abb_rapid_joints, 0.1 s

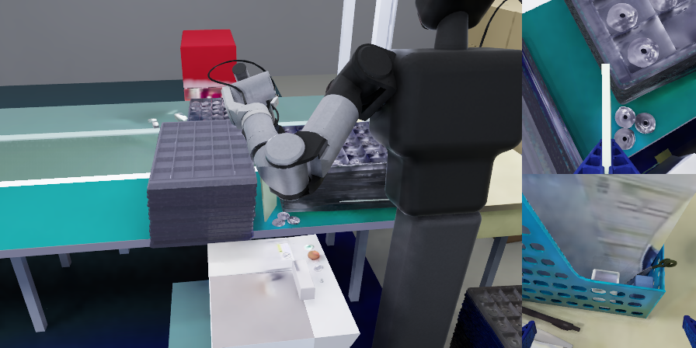R joints 1 -49 -14 -126 -50 61 -86, 444 -334 235, 79 19 -58, 26 -97 4, 103. L joints 42 41 59 -138 96 79 123, 208 382 256, 55 -30 -78, -48 -88 1, 5. Camera -939 559 813, 87 -11 -48, -13 -99 0
T_ROB_R: MoveAbsJ [0.7,-49.1,-13.6,-126.1,-50.1,60.7,-86.1], vmax, fine, tool0;
T_ROB_R: g_MoveTo 103.4;
T_ROB_L: MoveAbsJ [42.3,41.2,58.7,-137.5,95.7,78.8,122.8], vmax, fine, tool0;
T_ROB_L: g_MoveTo 5.0;

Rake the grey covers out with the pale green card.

T_ROB_L: MoveAbsJ [46.3,40.4,72.6,-140.8,104.6,83.0,118.8], vmax, fine, tool0;
T_ROB_L: g_MoveTo 0.0;
